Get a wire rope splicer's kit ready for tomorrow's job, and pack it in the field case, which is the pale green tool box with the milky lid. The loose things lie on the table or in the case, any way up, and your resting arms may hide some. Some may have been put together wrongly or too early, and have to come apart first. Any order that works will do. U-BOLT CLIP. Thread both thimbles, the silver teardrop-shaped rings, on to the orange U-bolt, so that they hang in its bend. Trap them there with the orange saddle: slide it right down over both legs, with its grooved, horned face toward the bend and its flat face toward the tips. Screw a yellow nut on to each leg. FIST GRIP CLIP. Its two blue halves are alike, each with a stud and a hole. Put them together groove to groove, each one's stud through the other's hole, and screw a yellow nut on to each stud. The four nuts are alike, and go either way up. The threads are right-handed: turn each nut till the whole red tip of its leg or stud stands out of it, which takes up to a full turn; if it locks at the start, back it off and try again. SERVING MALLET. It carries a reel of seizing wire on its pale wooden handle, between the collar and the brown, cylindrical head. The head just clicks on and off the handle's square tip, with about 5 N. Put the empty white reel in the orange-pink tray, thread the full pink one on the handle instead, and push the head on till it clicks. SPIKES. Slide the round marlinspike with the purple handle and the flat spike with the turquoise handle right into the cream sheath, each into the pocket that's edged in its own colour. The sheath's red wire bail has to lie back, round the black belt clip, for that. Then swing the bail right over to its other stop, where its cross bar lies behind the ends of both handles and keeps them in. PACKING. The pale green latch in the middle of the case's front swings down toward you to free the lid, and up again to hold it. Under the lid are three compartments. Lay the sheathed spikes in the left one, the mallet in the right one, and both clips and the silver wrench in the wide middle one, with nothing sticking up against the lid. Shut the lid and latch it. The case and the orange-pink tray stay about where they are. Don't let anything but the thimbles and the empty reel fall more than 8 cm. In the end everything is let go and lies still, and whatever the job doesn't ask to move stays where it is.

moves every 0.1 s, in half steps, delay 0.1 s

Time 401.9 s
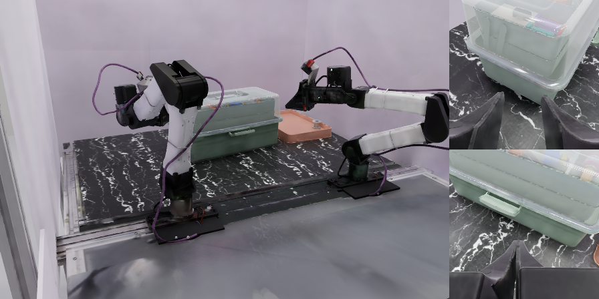C522 R553597582418512556556495583000 L449599569547504588588499453040

R437540497500534525500
R430532501500530530500
R428532513501528527500
R423532516501524527500
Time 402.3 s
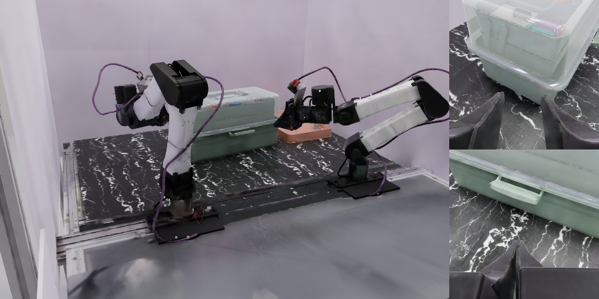C522 R542612578423514562562495579000 L449599569547504588588499453040

R418526525501522527500
R415524527501518527500
R419510534502518529500
R415500536503516530500
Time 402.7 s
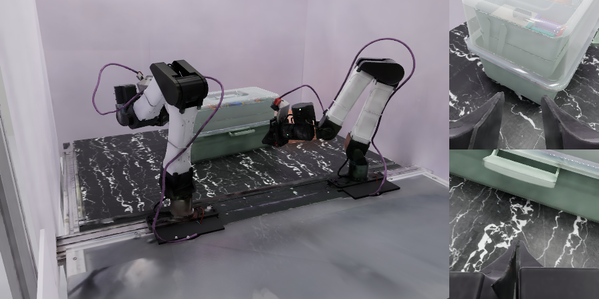C522 R534626581428520567567491574000 L449599569547504588588499453040

R425480533503512532500
R442480526502510529500
R464474517501508524500
R474474514501508520500
